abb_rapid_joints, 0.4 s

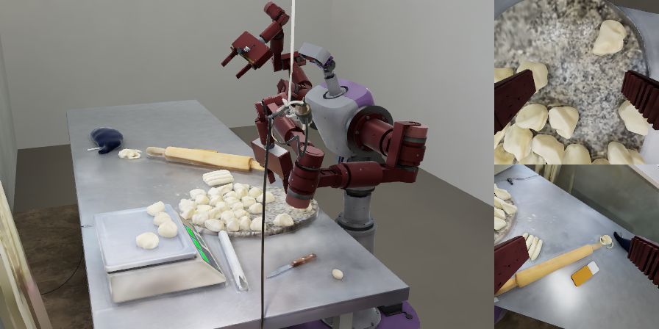R joints 138 19 -38 -117 119 102 15, 261 -469 414, 77 3 -63, 32 -88 35, 92. L joints -32 78 -9 -105 -118 88 71, 269 60 111, -31 -14 -94, -23 97 -7, 80. Camera 978 1677 827, -32 -88 -34, -94 34 0
T_ROB_R: MoveAbsJ [137.9,19.3,-37.8,-117.5,118.9,101.9,15.0], vmax, fine, tool0;
T_ROB_R: g_MoveTo 92.0;
T_ROB_L: MoveAbsJ [-31.5,78.4,-8.5,-105.4,-118.1,87.6,71.5], vmax, fine, tool0;
T_ROB_L: g_MoveTo 80.1;

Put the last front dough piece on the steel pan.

T_ROB_L: MoveAbsJ [-31.9,78.1,-5.1,-113.8,-122.1,86.2,72.2], vmax, fine, tool0;
T_ROB_L: g_MoveTo 80.5;
